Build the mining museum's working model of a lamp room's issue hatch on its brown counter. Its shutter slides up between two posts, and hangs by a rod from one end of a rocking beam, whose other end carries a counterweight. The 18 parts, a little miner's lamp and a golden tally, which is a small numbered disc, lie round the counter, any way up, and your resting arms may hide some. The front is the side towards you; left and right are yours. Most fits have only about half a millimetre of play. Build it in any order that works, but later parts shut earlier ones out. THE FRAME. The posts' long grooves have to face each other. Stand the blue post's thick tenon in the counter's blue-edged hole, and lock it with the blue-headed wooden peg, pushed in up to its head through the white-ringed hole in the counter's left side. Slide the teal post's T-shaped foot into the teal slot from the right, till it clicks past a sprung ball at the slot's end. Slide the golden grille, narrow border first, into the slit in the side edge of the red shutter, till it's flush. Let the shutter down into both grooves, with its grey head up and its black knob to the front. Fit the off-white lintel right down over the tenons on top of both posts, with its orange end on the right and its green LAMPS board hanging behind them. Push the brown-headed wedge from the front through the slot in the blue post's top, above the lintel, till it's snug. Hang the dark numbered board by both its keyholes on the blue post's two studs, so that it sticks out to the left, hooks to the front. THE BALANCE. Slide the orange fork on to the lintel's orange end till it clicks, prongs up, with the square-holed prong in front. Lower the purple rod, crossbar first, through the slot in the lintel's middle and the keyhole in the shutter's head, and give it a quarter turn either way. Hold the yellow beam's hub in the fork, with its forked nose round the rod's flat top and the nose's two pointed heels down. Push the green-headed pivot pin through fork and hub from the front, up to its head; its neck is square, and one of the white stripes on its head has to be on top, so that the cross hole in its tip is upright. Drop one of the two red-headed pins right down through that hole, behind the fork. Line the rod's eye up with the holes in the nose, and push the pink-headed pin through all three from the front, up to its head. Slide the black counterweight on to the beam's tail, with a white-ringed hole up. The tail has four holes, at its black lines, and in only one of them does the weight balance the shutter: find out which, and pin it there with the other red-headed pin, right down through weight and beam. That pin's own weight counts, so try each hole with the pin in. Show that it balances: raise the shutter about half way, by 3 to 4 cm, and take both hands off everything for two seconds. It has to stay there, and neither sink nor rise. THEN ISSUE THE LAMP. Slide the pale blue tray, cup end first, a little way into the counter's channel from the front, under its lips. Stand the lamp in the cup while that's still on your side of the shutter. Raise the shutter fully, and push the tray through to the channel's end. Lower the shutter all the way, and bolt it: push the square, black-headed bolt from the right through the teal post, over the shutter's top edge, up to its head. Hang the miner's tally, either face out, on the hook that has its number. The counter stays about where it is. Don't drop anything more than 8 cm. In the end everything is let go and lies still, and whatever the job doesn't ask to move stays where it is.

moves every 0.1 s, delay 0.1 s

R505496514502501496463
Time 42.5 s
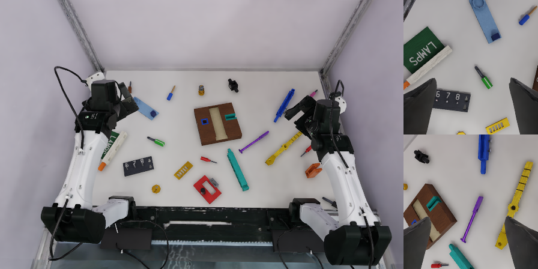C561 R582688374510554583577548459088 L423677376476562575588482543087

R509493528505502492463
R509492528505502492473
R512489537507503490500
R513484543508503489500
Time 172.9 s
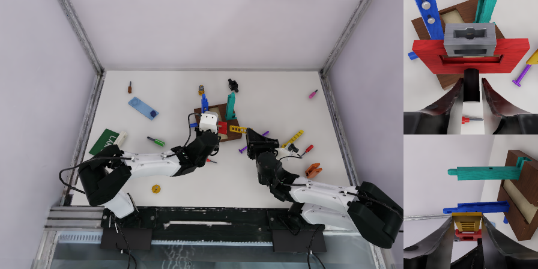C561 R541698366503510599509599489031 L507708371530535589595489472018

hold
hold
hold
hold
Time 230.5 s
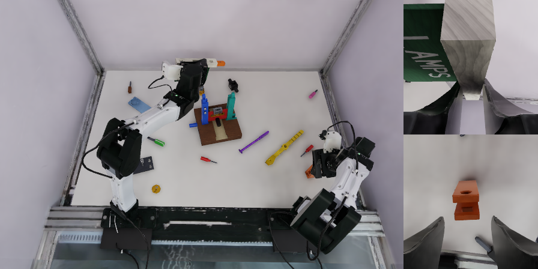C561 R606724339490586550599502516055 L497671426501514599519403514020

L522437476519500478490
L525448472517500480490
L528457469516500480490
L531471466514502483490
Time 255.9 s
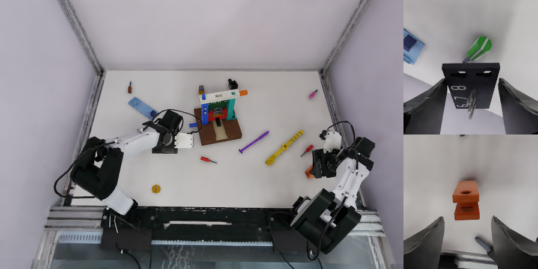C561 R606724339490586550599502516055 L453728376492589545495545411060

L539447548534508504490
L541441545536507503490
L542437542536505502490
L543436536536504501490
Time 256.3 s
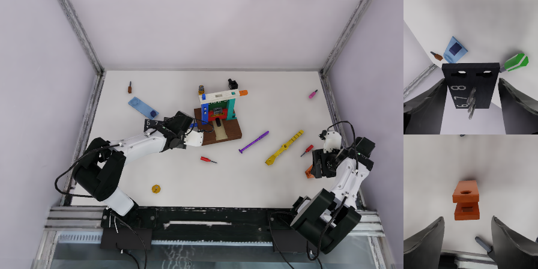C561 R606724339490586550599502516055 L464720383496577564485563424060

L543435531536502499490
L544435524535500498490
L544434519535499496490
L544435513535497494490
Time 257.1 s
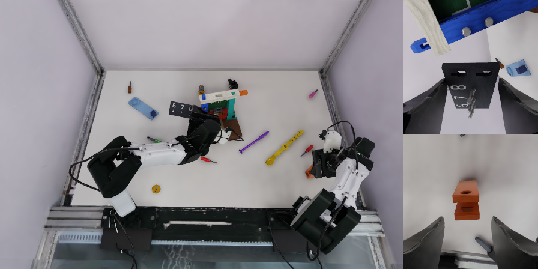C561 R606724339490586550599502516055 L492700387505535593480592467060

L524485501530480486490
L511499501526478486490
L501502500521479485490
L495495498518482484490
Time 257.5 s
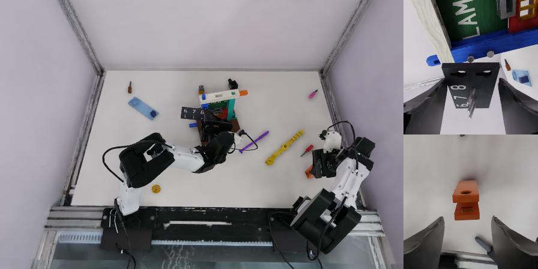C561 R606724339490586550599502516055 L502705387496515599484597484060

L494489499516485484490
L497489499513488485490
L497491502510491489490
L496490505507492491490
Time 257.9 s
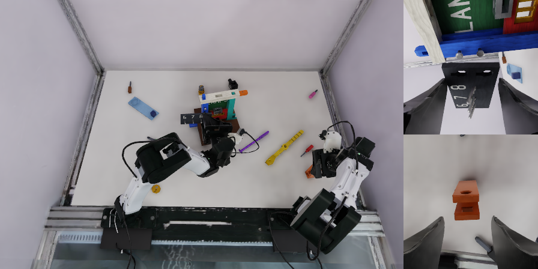C561 R606724339490586550599502516055 L500708387486505599493600494060

L496489507506494493490
L495490509505494494490
L493493511504494495490
L492495513503494495490
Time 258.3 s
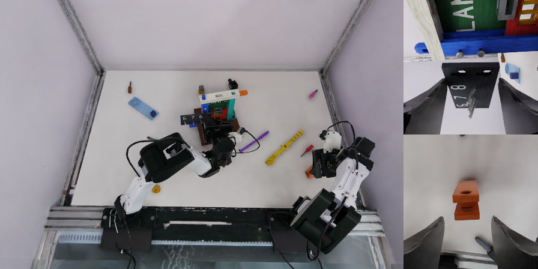C561 R606724339490586550599502516055 L501708387484503599496600497060

L493494511503494496490
L494492510503495495490
L496493508503495496490
L496493506503496496490
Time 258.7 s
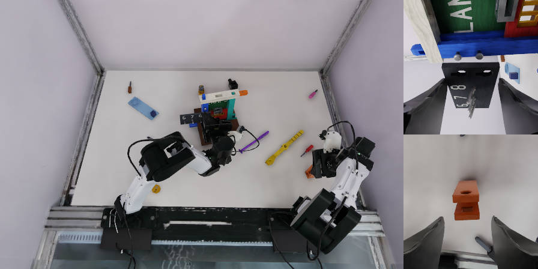C561 R606724339490586550599502516055 L500708388483503598496600497060

L496493506503496496490
L496493506503496496490
L496493505503496496490
L497495504502497497490
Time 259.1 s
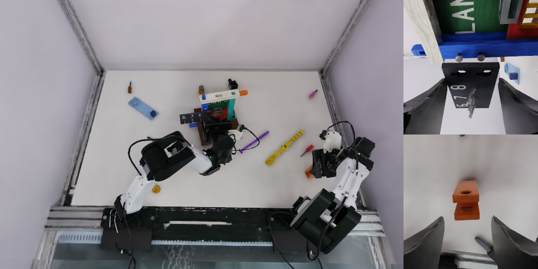C561 R606724339490586550599502516055 L500708389481502598498600498060

L498497501
hold
hold
hold
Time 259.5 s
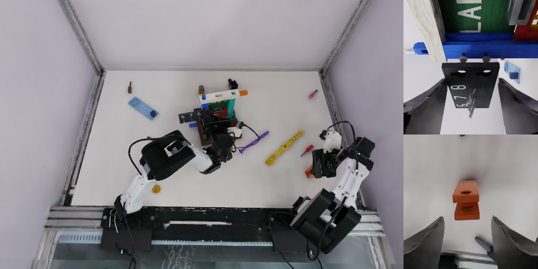C561 R606724339490586550599502516055 L499707390479501598500600499060

hold
L500500502
L499500505
L499500507
L498500509
L499500509
L501501507
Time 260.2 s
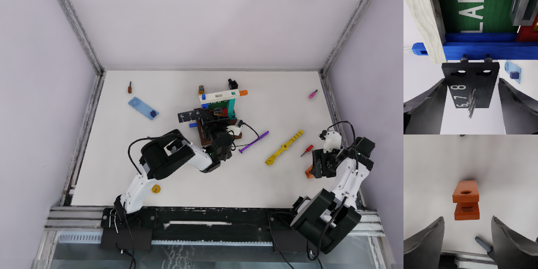C561 R606724339490586550599502516055 L498706391477500597501600500060

L502502506
L503502506498503501490
L503502507498503501490
L503502507498503501490
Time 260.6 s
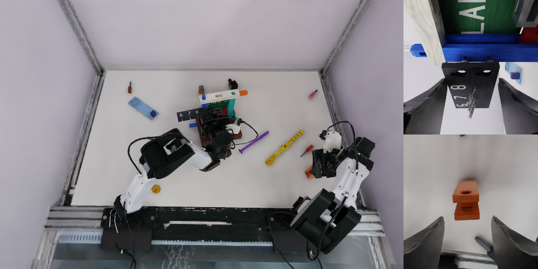C561 R606724339490586550599502516055 L497706392476501597501600500060

L503501506
L504501504
L504501504
L504500504
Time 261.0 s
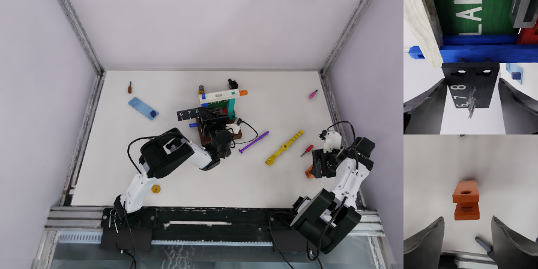C561 R606724339490586550599502516055 L497706393477501597499600498060

L503500503
L502499502
hold
hold
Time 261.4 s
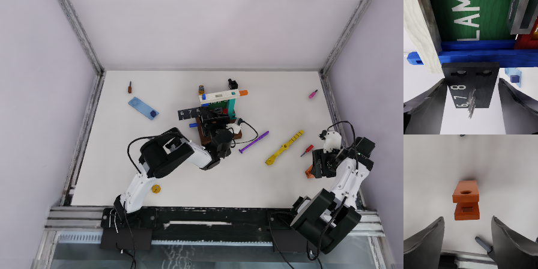C561 R606724339490586550599502516055 L498707394479502598500600498060

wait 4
L500499501
L500499503
L500499504
L499499505
L499499505
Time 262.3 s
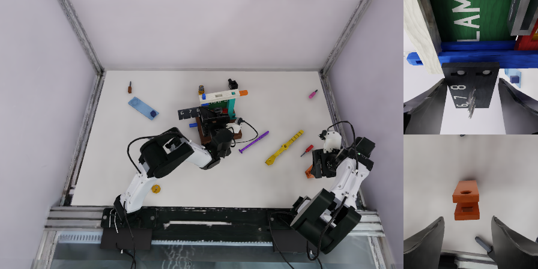C561 R606724339490586550599502516055 L498707395479502598500600498060

L499499505
L499499503
L500499502
hold
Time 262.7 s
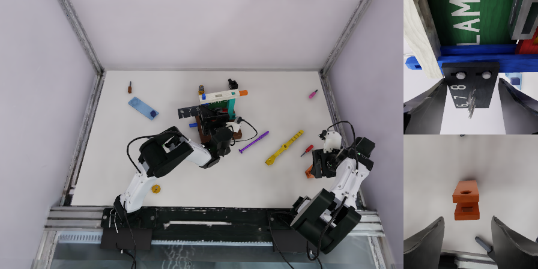C561 R606724339490586550599502516055 L498707396479503598499600497060

hold
hold
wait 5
L499502500499500500490
L499504500
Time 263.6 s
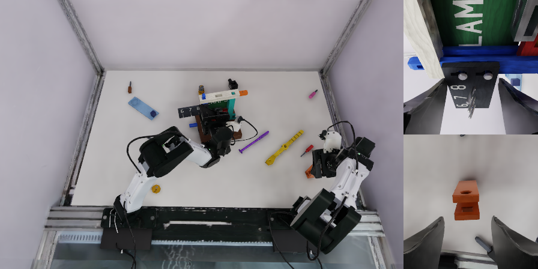C561 R606724339490586550599502516055 L498706396479502598500600498060

L499505500498500500490
L500506499
L501508498497501500490
L502508498497501501490
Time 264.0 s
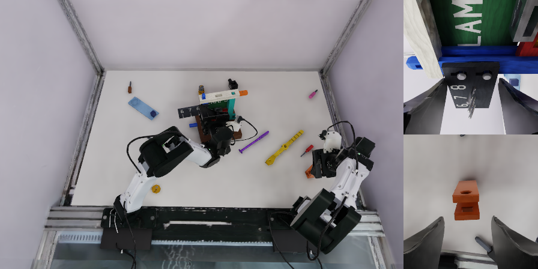C561 R606724339490586550599502516055 L498707396479503598502600498060

L502510497497501501490
L501508498497501501490
L501508498497501502490
L501507498497501502490
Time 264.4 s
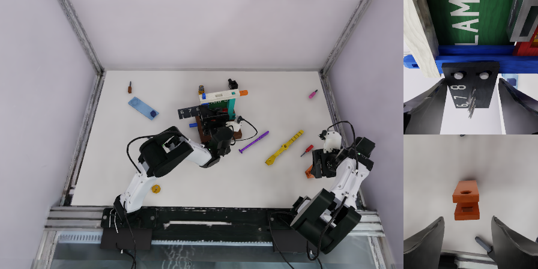C561 R606724339490586550599502516055 L498708396479503598503600497060

L502506498498501502490
L501506498498501502490
L501506498498501502490
L501506498498501502490
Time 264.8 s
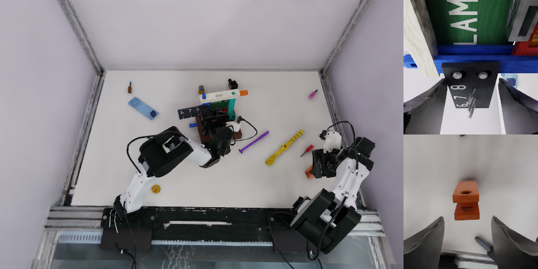C561 R606724339490586550599502516055 L498708396479504598503600497060

L500505499498501502490
L500505499
L499505499
L500505499
L500502500499500501528
L500499500500500500528
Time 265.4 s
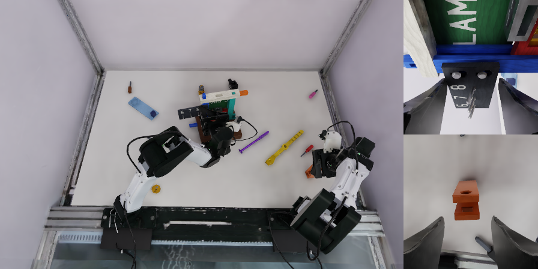C561 R606724339490586550599502516055 L498708396479504598503600497060

L500499500500500500527
L500496500
L499495500
L499495500502500498500
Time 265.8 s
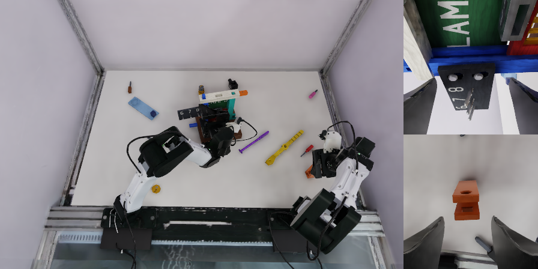C561 R606724339490586550599502516055 L498709396479505598501600495087

L500495500502500498500
L500495500502500498500
L500495500502500498500
L499495500502499498500
L500495500
L500496500
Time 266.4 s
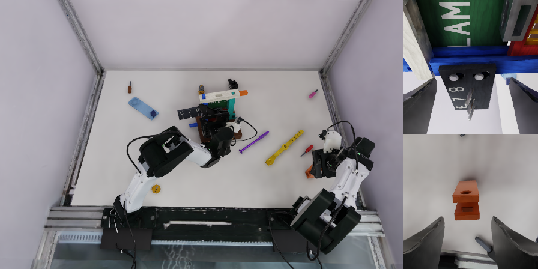C561 R606724339490586550599502516055 L498709396479505598502600496087

L499497500
L499498500
hold
hold
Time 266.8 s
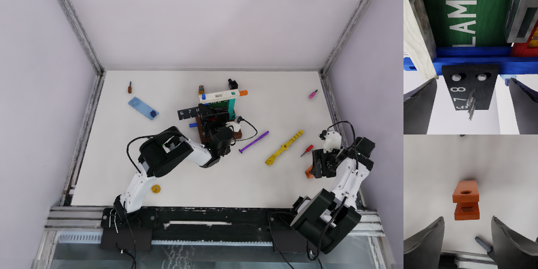C561 R606724339490586550599502516055 L498708396480504598504600497087

hold
L502500500
L504502500500500500500
L505503500
L506504499
